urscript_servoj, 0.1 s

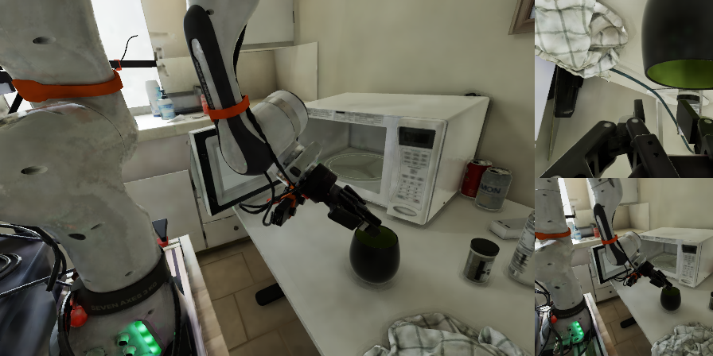R joints -14 3 22 -156 -103 128 147, 441 -87 151, 47 -69 -56, 77 63 -13, 37. Camera 92 -384 468, 36 84 -42, 90 -43 -9
servoj([-0.2461, 0.0597, 0.3813, -2.7240, -1.7956, 2.2395, 2.5583])
rq_move(149)

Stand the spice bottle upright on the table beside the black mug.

servoj([-0.3460, 0.0047, 0.2691, -2.5948, -1.6093, 2.5518, 2.2481])
rq_move(74)
